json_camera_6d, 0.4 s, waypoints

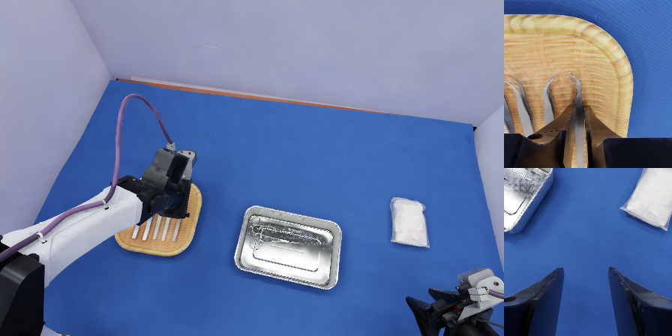R 323 242 559, -27 -47 84, 95 -27 15, 44. L -181 104 761, 7 7 100, 99 14 -8, 9. Camera 749, 0 -45 -89
{"right": {"position": [0.323, 0.242, 0.559], "rotation": [-0.161, -0.840, -0.518, 0.950, -0.274, 0.148], "gripper": 0.044}, "left": {"position": [-0.181, 0.104, 0.761], "rotation": [0.149, -0.987, 0.058, 0.987, 0.144, -0.075], "gripper": 0.009}}

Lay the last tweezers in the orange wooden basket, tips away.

{"right": {"position": [0.323, 0.243, 0.559], "rotation": [-0.161, -0.841, -0.517, 0.950, -0.274, 0.150], "gripper": 0.043}, "left": {"position": [-0.184, 0.103, 0.760], "rotation": [0.146, -0.988, 0.053, 0.988, 0.143, -0.066], "gripper": 0.000}}
